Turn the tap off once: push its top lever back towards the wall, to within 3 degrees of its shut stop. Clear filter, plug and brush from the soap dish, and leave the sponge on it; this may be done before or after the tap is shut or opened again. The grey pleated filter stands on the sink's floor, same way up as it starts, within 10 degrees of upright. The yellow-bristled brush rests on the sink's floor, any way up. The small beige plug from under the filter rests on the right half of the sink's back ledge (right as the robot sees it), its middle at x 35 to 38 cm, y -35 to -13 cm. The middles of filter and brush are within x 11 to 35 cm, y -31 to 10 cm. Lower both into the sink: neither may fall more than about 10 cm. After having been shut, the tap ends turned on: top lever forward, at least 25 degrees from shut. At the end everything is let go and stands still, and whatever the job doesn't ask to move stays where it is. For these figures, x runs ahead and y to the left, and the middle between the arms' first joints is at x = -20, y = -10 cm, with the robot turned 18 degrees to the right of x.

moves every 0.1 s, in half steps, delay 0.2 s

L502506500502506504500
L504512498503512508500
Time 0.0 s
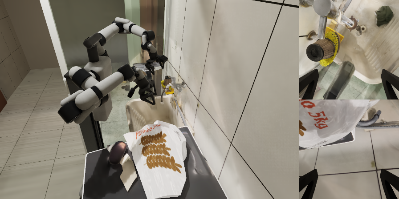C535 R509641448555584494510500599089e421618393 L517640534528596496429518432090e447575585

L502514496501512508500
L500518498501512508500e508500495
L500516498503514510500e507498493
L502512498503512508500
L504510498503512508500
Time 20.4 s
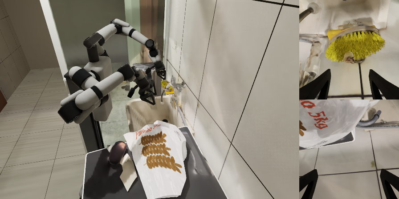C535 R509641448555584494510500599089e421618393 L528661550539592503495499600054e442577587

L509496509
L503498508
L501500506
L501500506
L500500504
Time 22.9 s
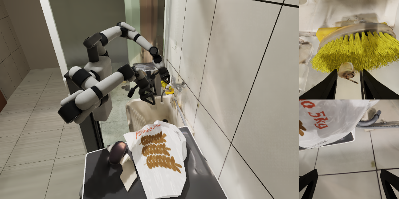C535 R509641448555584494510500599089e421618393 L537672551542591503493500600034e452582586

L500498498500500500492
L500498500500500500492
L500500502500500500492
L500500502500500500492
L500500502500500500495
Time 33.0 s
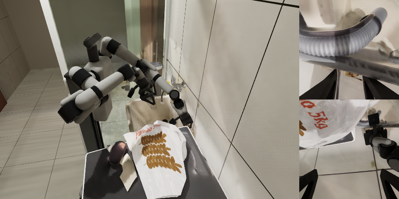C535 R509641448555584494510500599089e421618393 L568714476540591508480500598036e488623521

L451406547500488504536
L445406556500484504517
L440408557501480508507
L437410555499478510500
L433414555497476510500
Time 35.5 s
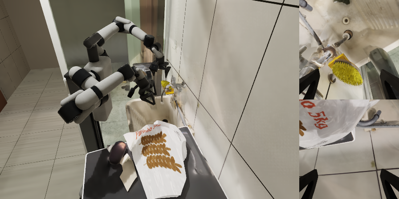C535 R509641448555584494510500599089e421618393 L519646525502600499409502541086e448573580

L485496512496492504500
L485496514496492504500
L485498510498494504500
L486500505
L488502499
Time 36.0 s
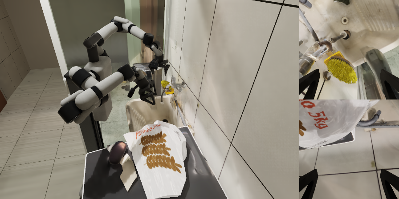C535 R509641448555584494510500599089e421618393 L518644528501600497406502535086e445573582

L490502499
L490502499
L490502499
L492502499
L496500500
hold
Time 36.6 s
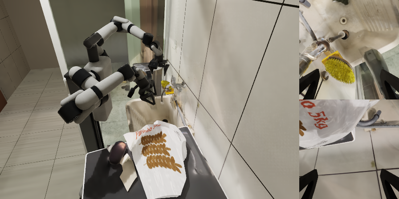C535 R509641448555584494510500599089e421618393 L517644528500600497406501535086e445572582

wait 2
L502506504496496502500e502502500
L509524513488484505500e500504502
L521544530479468506500e500508504
L535556549470454505500e501512508
L543562566468442503500e501516510
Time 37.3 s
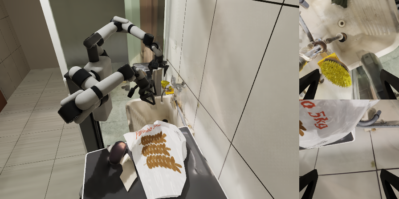C535 R509641448555584494510500599089e421618393 L517647530497600491404499527086e444573582

L549564585472434499500e499516510
L546562598477434496500e499514510
L543552600483438494500e499514508
L533538589489450493500e499510506
L520522556495470494500e498506504
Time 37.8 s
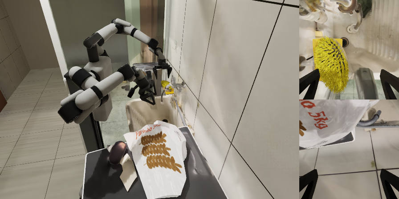C535 R509641448555584494510500599089e421618393 L527662550507594468403498474086e444576584

L512506521500488496500e500502502
L506500503
L506500499
L506500497
L504500498
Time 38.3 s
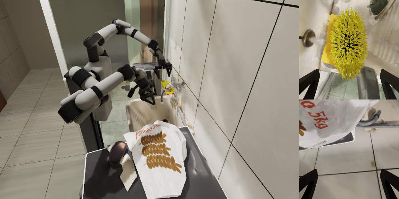C535 R509641448555584494510500599089e421618393 L530666560516593467410499456086e444577585

L504500498
hold
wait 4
L505522493502502500500
L509546487504502502500
L506558481504502504500
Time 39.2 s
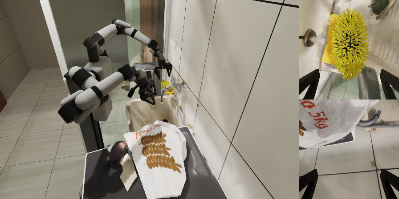C535 R509641448555584494510500599089e421618393 L530667560517593467410500456086e445578585

L508548481
L507524489
L507520493
L507522493
L505522491
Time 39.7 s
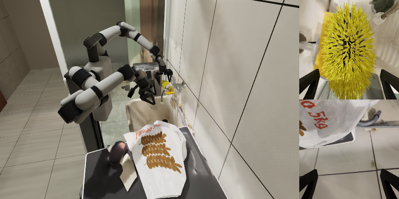C535 R509641448555584494510500599089e421618393 L531678557515594469410500456086e451581584

L501512494500502502495
L506500497500502500495
L506498497500500498490
L502498498500500500490
L500500498500500500490
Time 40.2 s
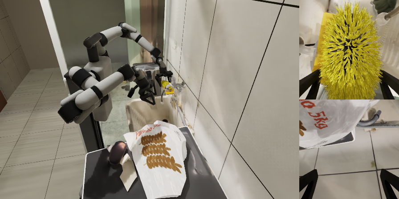C535 R509641448555584494510500599089e421618393 L532681556515594469410500456080e454582584

L500498498500502500490
L500498500500502500490
L500500500500500500490
L500500498500500500490
L500500500500500500490
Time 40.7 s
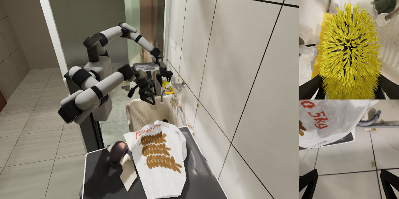C535 R509641448555584494510500599089e421618393 L532681556515594469410500456060e454582584

L500500500500500500490
L500500500500500500495
L500500500500500500495
L500480504500500500495
L499460506500500500505
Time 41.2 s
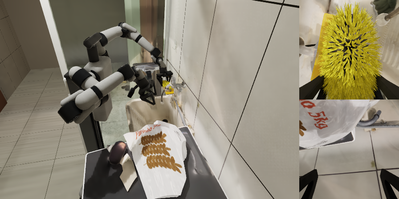C535 R509641448555584494510500599089e421618393 L532681556515594469410500456057e453582583

L501464506
L501484506
L498500504
L496502504
L496502504
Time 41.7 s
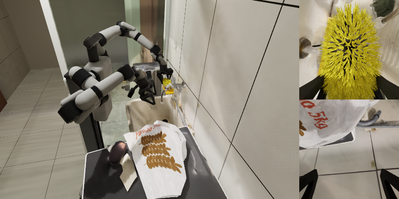C535 R509641448555584494510500599089e421618393 L533675556516594469410501457057e451580583

L498500504
L498500502
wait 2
L471500489504502502500
L443500478508504503500
L433494473510506503500
L465492490508504499500
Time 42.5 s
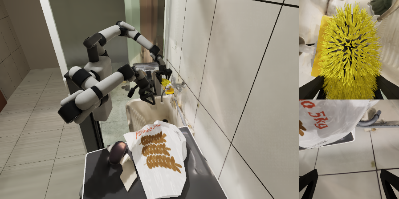C535 R509641448555584494510500599089e421618393 L528676554513594470409499458057e450579584

L465494490508502499500
L448500485510502501500
L431504471510506503500
L462500484506502501500e479502512
L476520486e501514514
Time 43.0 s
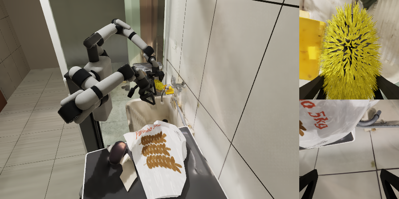C535 R509641448555584494510500599089e421618393 L514676549509597477408499462057e444576584

L476548486504496500500
L459566476506496503500
L469572477504496504500
L486572477502496502500
L490578479500494502500
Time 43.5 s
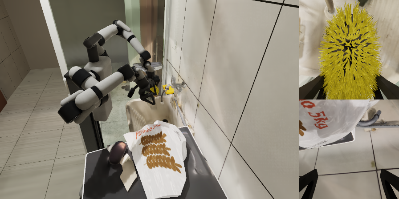C535 R509641448555584494510500599089e421618393 L507684544510598481408501460057e446579585

L495552486
L495550486500498502500
L502558484502496500500e544546499
L496576478500494502500e554560498
L488554485
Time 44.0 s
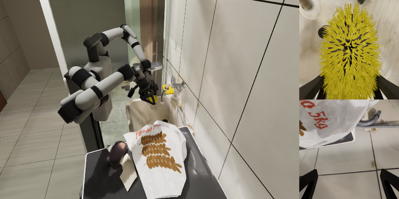C535 R509641448555584494510500599089e421618393 L505699540510598482410501456057e457587584

L495552490500496500500
L505560485500494496500
L496576482500492500500
L492552483
L503548486498496498500
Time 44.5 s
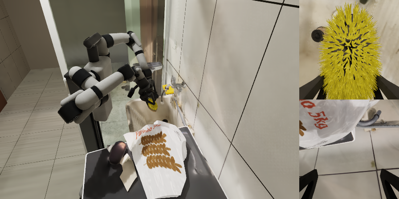C535 R509641448555584494510500599089e421618393 L504715537510598483412501452057e466598583

L513560491498492496500
L507576493498490498500
L497552490498494500500
L505550493496492496500
L520558498495490492500
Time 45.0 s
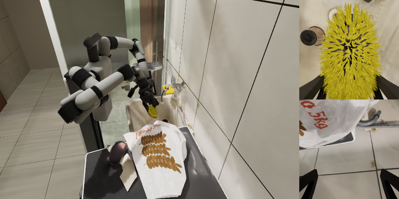C535 R509641448555584494510500599089e421618393 L503730536511598482415500447057e472611581

L515576505496488496500
L500552498496494498500
L508548495496494496500
L520558498495490492500
L521574504495488492500
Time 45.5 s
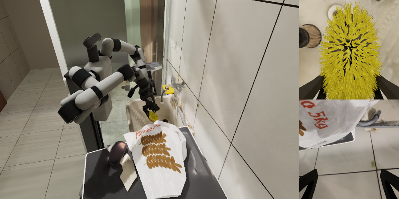C535 R509641448555584494510500599089e421618393 L505743536514597479420499440057e474623580

L500552500498494498500
L504550496496494498500
L518556496495494494500
L516562500495492494500
L498546496
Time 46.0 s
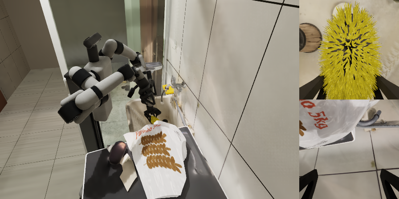C535 R509641448555584494510500599089e421618393 L510757537521595478426500433057e475634577

L501534490
L513528489
L513528493
L505524491
L501520490
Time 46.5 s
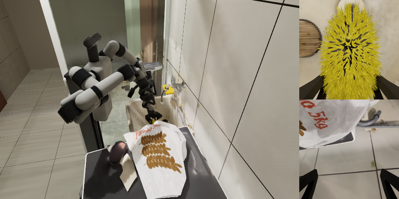C535 R509641448555584494510500599089e421618393 L511767539522595477428500431057e475643573

L505514491
L507512491
L507514491
L505514491
L503512492
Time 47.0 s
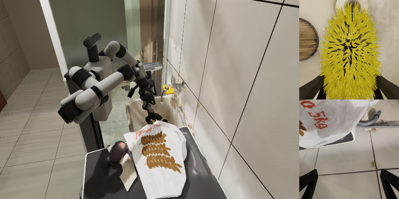C535 R509641448555584494510500599089e421618393 L512772538522595477428500431057e474647571

L503506492498500498523
L501504492498500498523
L501502494498500498515
L504500496
L504500496
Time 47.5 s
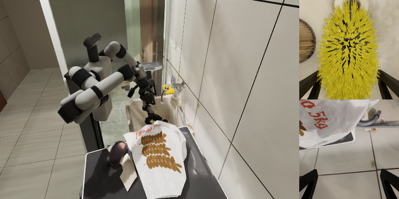C535 R509641448555584494510500599089e421618393 L512774538522595476428500430078e474649570

L504500496
L502500496
L502500496
hold
hold
hold
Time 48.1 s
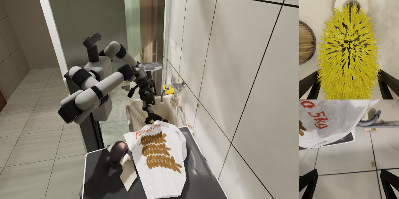C535 R509641448555584494510500599089e421618393 L512774537523594476428500430079e474648570

hold
L503482506500500500508
L505462510500502500508
L503432508502500500505
L502416520
L491402515506504503500
L485394510511510505500
L480386502515514507500
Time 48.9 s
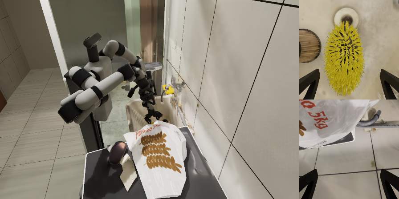C535 R509641448555584494510500599089e421618393 L511760535522594474426499432086e475638575

L478382498515516507500
L476382498515516507500
L476384502515516507500
L482382502513516507500
L486380501513516507500
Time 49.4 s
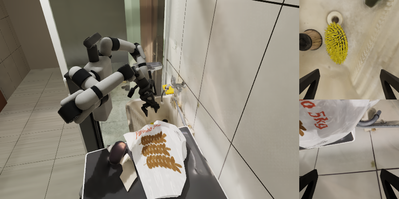C535 R509641448555584494510500599089e421618393 L505733533512598482417500444086e474615580

L494380503511514505500
L498380504509512505500
L505380508508510503500
L509380507508510501500
L512378501506510501500
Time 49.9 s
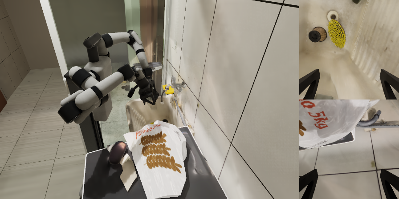C535 R509641448555584494510500599089e421618393 L502704532505599490410500457086e466592580

L514376503506510501500
L515376505506512499500
L513378505506512499500
L512380503506510499500e440444480
L516380502508510499500e441450478
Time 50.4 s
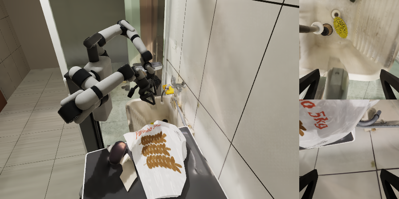C535 R509641448555584494510500599089e421618393 L504674532501600495406499467086e454576578

L541390508508512497500
L557406506506512499500
L565440507504508500500
L567466505502506500500
L557484504500506502500
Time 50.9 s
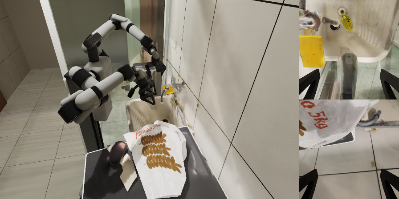C535 R509641448555584494510500599089e421618393 L514648533500600500403500476086e445567573

L559494506
L563494506500504502500
L559496506
L551516505500504500500
L549534503
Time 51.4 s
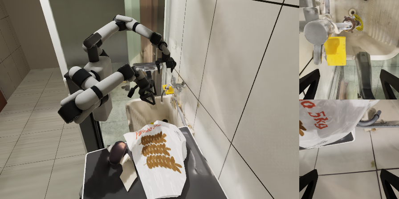C535 R509641448555584494510500599089e421618393 L530643535501600500402501480086e453568568

L524552502
L502558500
L473538493
L455518489
L447502493
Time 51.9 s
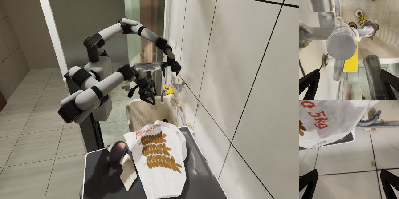C535 R509641448555584494510500599089e421618393 L538652534501600500401501483086e460571567

L452492499
L464466502
L480438504
L465416512496490498500
L445412516494482497500
